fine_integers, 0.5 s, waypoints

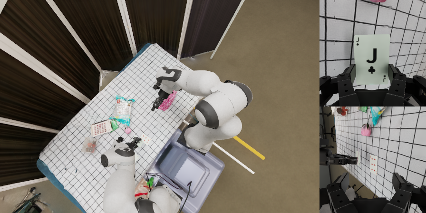R 346 -245 159, 7 82 -57, -4 -57 -82, 71. L 327 22 70, -18 -49 -85, 2 -87 49, 52. Camera 161 -18 1190, 15 -24 -96, -85 -53 0
34641,-24496,15881,-21763,845,-495,7112,32650,2193,6961,26143,-355,-2423,5190

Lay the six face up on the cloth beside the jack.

34722,-24779,15625,-21785,880,-526,7105,30618,4129,4818,29817,-961,-902,4205
